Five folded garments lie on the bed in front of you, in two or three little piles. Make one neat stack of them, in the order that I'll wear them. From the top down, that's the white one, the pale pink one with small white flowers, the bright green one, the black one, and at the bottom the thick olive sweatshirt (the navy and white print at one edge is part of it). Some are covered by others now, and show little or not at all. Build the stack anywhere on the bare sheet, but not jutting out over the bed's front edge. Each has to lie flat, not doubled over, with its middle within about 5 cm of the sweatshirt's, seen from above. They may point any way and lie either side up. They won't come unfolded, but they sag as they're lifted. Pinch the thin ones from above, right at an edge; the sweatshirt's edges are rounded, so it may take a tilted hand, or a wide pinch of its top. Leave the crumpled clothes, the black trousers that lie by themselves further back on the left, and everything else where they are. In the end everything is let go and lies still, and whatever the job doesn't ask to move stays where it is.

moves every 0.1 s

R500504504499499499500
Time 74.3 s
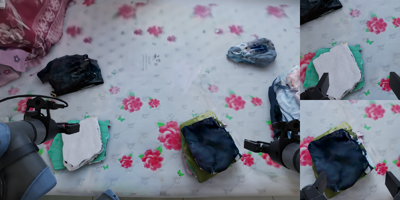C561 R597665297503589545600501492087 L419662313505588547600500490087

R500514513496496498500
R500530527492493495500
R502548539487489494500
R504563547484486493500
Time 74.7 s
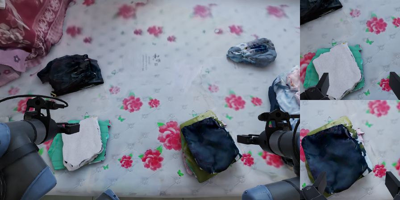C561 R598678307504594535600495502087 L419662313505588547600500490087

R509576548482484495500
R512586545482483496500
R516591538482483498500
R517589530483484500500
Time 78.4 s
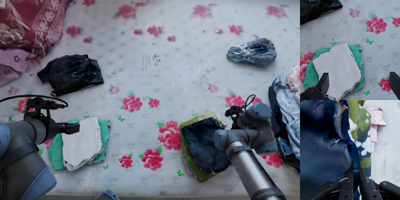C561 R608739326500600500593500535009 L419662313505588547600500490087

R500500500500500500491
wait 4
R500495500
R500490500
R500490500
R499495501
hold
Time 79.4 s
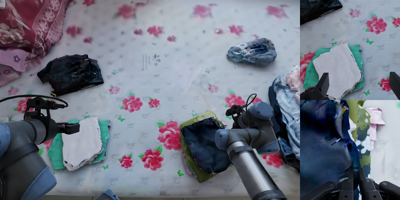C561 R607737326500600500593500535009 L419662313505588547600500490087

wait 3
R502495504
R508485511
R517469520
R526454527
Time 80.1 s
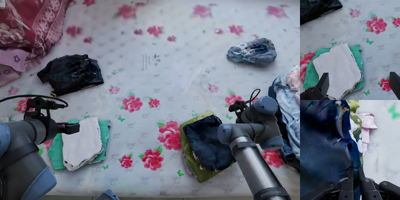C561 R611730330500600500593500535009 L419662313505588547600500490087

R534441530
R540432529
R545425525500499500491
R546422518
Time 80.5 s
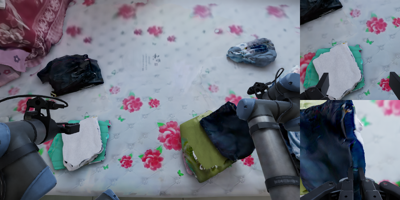C561 R626705340500600500593500536009 L419662313505588547600500490087

R546424510
R542430503
R536440497
R527453495
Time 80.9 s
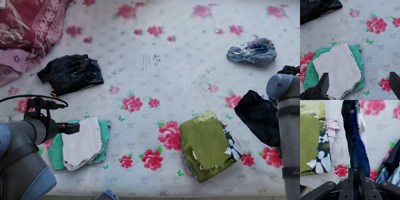C561 R640680341500600500593500536009 L419662313505588547600500490087

R517471495
R508488498
R503498499
hold
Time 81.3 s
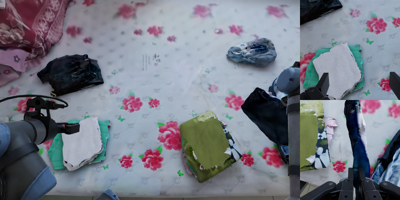C561 R643675340500600500593500536009 L419662313505588547600500490087

hold
hold
hold
hold
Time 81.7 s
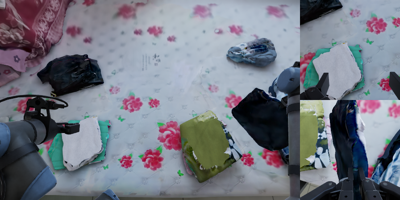C561 R643675340500600500593500536009 L419662313505588547600500490087

hold
hold
hold
hold
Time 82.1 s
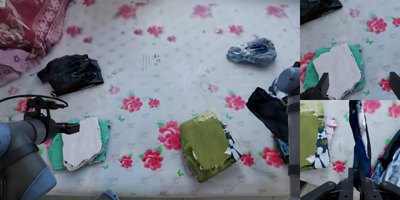C561 R643675340500600500593500536009 L419662313505588547600500490087

hold
hold
hold
hold
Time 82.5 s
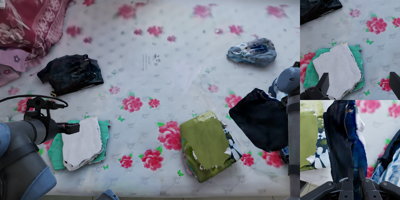C561 R643675340500600500593500536009 L419662313505588547600500490087

hold
hold
hold
hold
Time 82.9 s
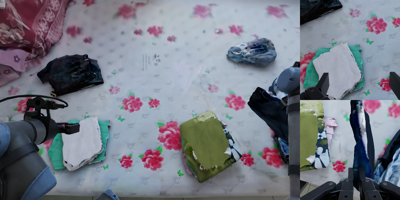C561 R643675340500600500593500536009 L419662313505588547600500490087

hold
hold
hold
hold
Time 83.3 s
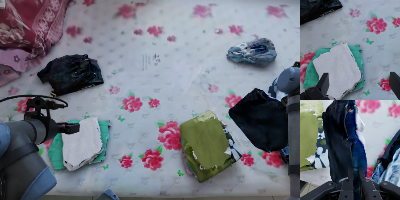C561 R643675340500600500593500536009 L419662313505588547600500490087

hold
hold
hold
hold
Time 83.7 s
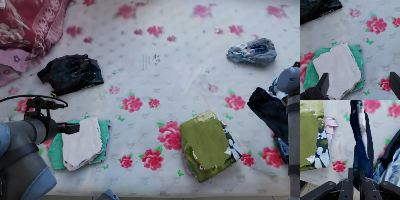C561 R643675340500600500593500536009 L419662313505588547600500490087

hold
hold
hold
hold
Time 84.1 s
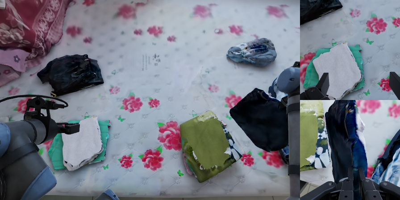C561 R643675340500600500593500536009 L419662313505588547600500490087

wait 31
L501499502
L504498507499503499500
L508496516498506497500
L513495526496509495500
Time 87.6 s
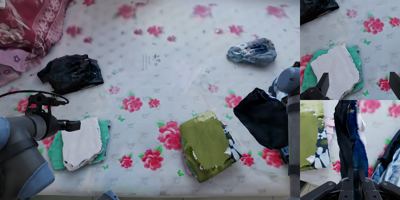C561 R643675340500600500593500536009 L421661317509589545599498486087

L519495536494512494500
L526496544493514494500
L534500552492517493500
L543506558491518493500
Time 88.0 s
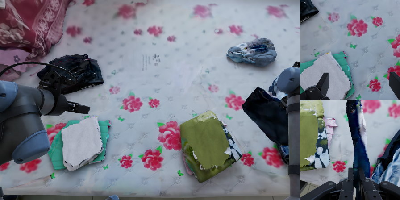C561 R643675340500600500593500536009 L431660333523591534594488469087

L553513563489520492500
L565522566488521493500
L577531566487522493500
L590542562486522494500
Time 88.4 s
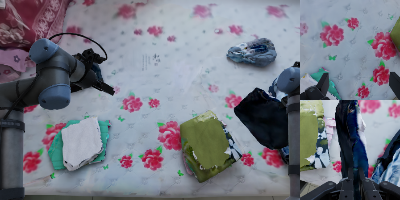C561 R643675340500600500593500536009 L456669356537592512582474448087

L601552555486522494500
L611561545485522496500
L617570533485522497500
L620576520485521498500
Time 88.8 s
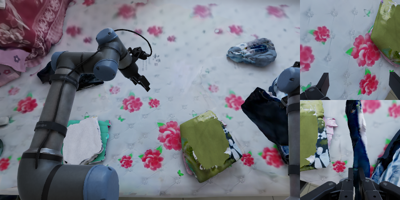C561 R643675340500600500593500536009 L496691370541590484564460434087

L618580506486519498500
L614580493487518499500
L605578483488517500500
L595574476490515501500
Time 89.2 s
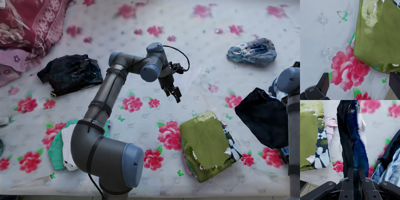C561 R643675340500600500593500536009 L536719367535585462548448429087

L580567472491513501500
L564556472493510501500
L547542476494508501500
L528526484497505501500
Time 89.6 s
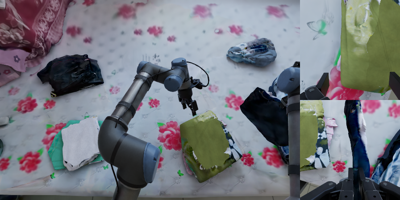C561 R643675340500600500593500536009 L557737357528582451540443428087

L513512493
L503504498
L500502500
hold
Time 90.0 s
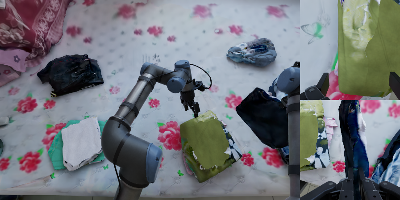C561 R643675340500600500593500536009 L559739356528582450539443428087

hold
hold
hold
hold
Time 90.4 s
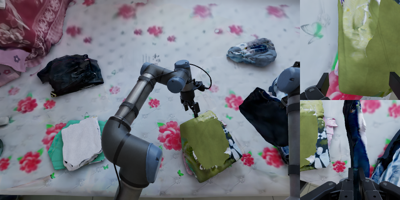C561 R643675340500600500593500536009 L559739356528582450539443428087

hold
hold
hold
hold
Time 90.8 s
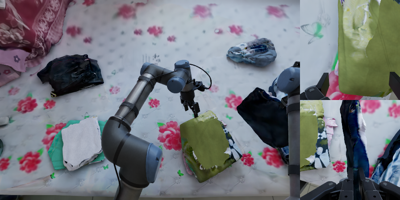C561 R643675340500600500593500536009 L559739356528582450539443428087

hold
hold
hold
hold
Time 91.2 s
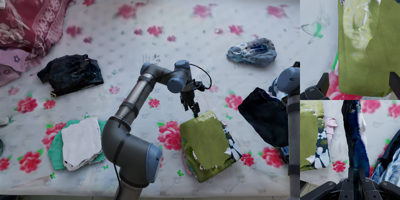C561 R643675340500600500593500536009 L559739356527582450539443428087

hold
hold
hold
hold
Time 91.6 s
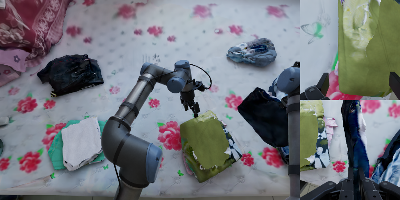C561 R643675340500600500593500536009 L559739356527582450539443428087

hold
hold
hold
hold
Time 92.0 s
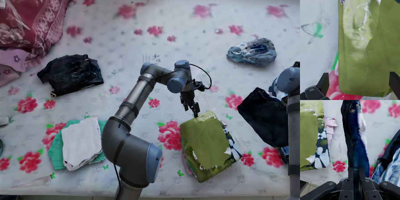C561 R643675340500600500593500536009 L559739356527582450539443428087

hold
hold
hold
hold
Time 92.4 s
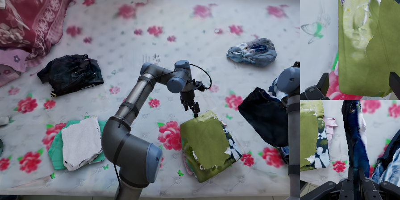C561 R643675340500600500593500536009 L559739356527582450539443428087

hold
hold
hold
hold
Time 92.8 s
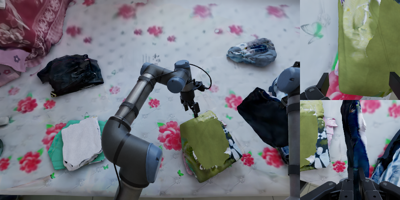C561 R643675340500600500593500536009 L559739356527582450539443428087

hold
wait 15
L502505500500500500472
L502509500500500500472
L503512499500501500473
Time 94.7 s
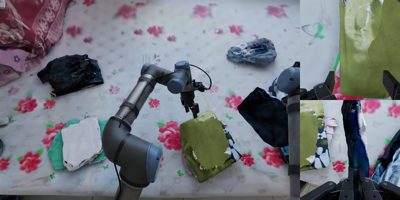C561 R643675340500600500593500536009 L559741356527582450539443428066

L503510499499501500487
L503509499
L503508500
L502507499
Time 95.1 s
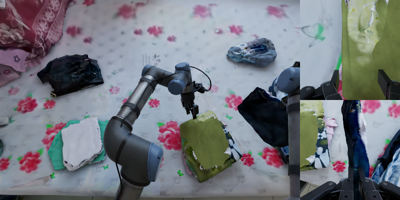C561 R643675340500600500593500536009 L560745356527582449539442428060

L502506499
L502504498
L502504498
L502504497
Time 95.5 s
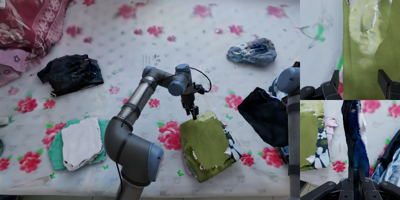C561 R643675340500600500593500536009 L561747356527582449539442428060

L502504497
L502501498
L502500499
L502500499
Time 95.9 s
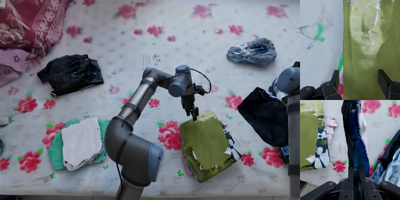C561 R643675340500600500593500536009 L561748355527582449539442428060

L502501498
L501501498
L501500499501501500460
L501497500501501500460
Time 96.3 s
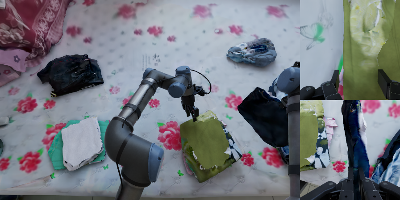C561 R643675340500600500593500536009 L561749354527582449538442428052

L501497500501501500460
L501496500500500500460
L501497500500500500469
L500498500500500500480
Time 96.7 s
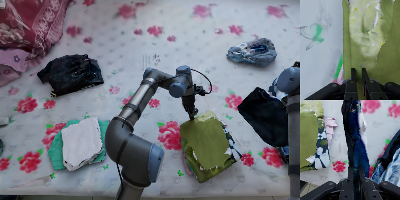C561 R643675340500600500593500536009 L561748354526582449538442428010

L500499500500500500490
L500500500500500500490
L500499500500500500490
hold
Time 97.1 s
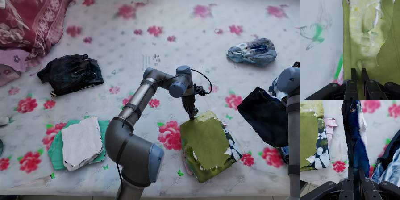C561 R643675340500600500593500536009 L561748354526582449538442428009

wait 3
L500495500
L500490500
L500491500
L500495500
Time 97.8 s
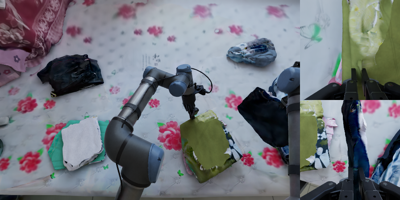C561 R643675340500600500593500536009 L561746354526582449538442428009

hold
L500500500
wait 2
L491488506502498501490
L468456518508493506490
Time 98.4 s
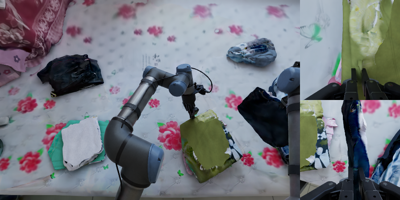C561 R643675340500600500593500536009 L560743355526583450540444427009

L435415530515486512490
L407384534520479517490
L433419521514485512490
L432421514514484511491
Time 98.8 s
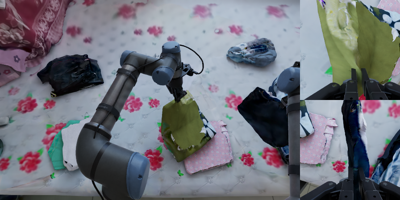C561 R643675340500600500593500536009 L534711365520594473561467428009

L436429507513484510491
L433424505513483510491
L468464501507492505491
L491492501
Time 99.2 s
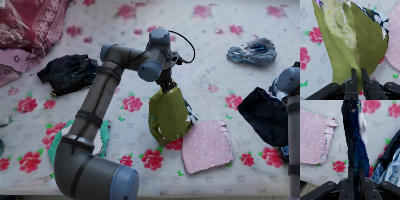C561 R643675340500600500593500536009 L517691367514598488574482436009

hold
hold
hold
hold
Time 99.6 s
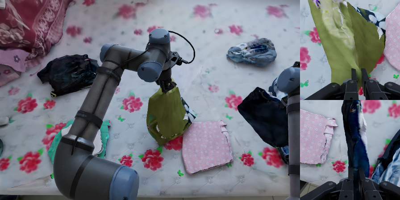C561 R643675340500600500593500536009 L517691367513598488574482435009

L489516516
L460555551
L419606589
L434587568
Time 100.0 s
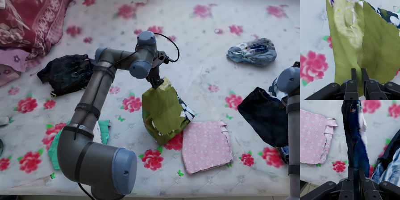C561 R643675340500600500593500536009 L500712387514598489574482435009

L419598563
L415599553
L423588545
L455552521
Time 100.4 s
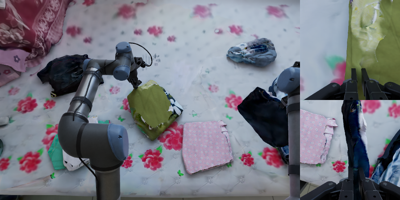C561 R643675340500600500593500536009 L475742405514598489574482435009

L485520505
L488516505
L499503499
L500503499
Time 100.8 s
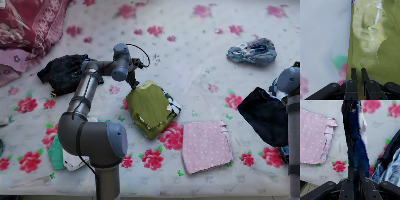C561 R643675340500600500593500536009 L471746406514598489574482435009

L500502499
L500502499
L500502499
L500502499
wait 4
L500506500
L500511500
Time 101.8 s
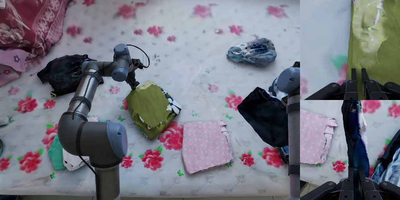C561 R643675340500600500593500536009 L471747406513598488574482435009

L500514500
L500510501
L500508501
L499504502500500500514
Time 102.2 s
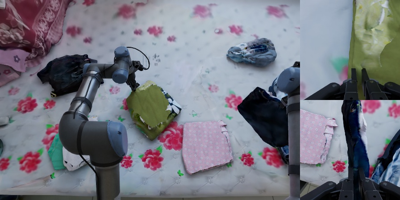C561 R643675340500600500593500536009 L471751406513598488574482435009

L498502502500500500506
L496499504500500500521
L494496506500500500514
L495496505500500500514
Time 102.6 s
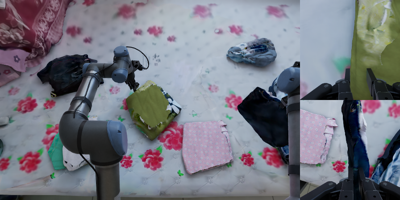C561 R643675340500600500593500536009 L470751407513598487574482436028

L495493504500500500523
L496490503501500500520
L496484504501500500520
L498482502501500500508
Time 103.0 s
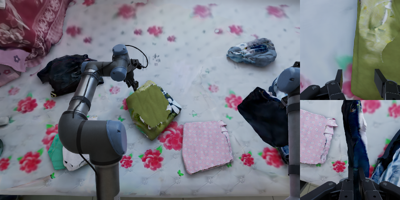C561 R643675340500600500593500536009 L469749408514598487574481436050

L499479502
L499485502
L499490502
L500495502
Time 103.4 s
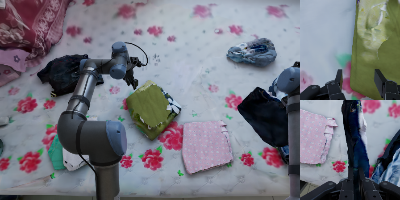C561 R643675340500600500593500536009 L469745408514598487574482436050

L500496501
L500496501
L500497501
L500498501
